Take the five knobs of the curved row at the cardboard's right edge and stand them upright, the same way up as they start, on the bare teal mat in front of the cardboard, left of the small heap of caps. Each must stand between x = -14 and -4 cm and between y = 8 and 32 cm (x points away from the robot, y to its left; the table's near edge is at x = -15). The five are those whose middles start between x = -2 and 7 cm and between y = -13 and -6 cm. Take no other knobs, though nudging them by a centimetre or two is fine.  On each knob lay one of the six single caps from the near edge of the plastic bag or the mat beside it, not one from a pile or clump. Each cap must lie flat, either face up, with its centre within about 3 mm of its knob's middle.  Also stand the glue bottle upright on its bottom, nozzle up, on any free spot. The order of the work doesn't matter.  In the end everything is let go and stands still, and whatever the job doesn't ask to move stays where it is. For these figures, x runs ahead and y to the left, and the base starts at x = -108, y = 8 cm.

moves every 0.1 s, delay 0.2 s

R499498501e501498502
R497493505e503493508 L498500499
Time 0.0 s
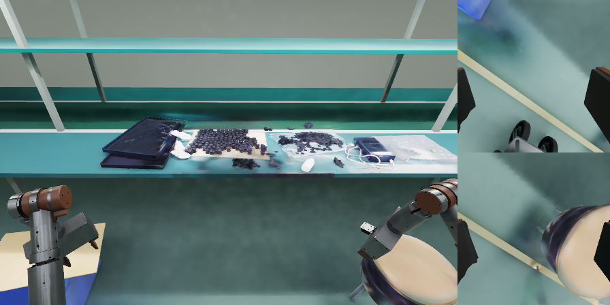C532 R613658361501596528578482560072e649632290 L384660356499597524576485564072e416640289 E500532

R495487510e506486515 L498500499
R495480514e509478522
R497474515500500499500e512471527
R500469516500501499500e515463529
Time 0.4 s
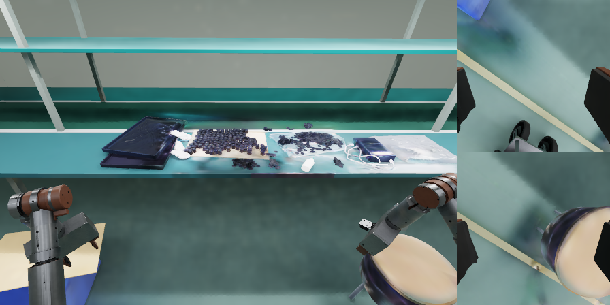C532 R612653364500596527578483560072e652626295 L384660356499597524576485564072e416640289 E500532

R505462517500503498500e518455530
R513459515499506497500e520448528
R521456512499509496500e523442523
R529453509499512496500e525438516
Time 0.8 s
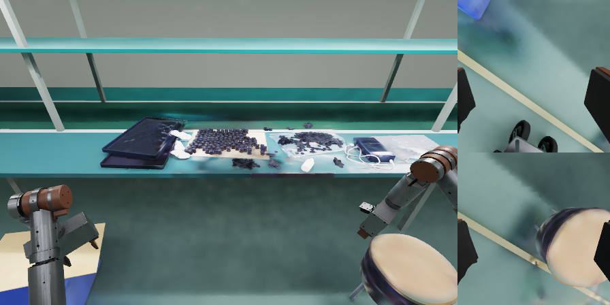C532 R614640369504597524581483556072e659608306 L384660356499597524575485564072e416640289 E500532

R536451504498515496500e526436508
R543450498498518497500e527436499
R547450493499521498500e527440489
R549452487499523500500e527444481
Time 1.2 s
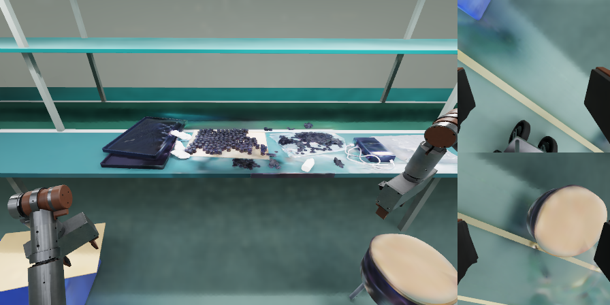C532 R628620370514598517590481538072e669583310 L384660356499597524575485564072e416640289 E500532

R550455482499525501500e527450474
R550459475499527503500e526457467
R544463473501526505500e523465464
R540472471500525506500e521474462
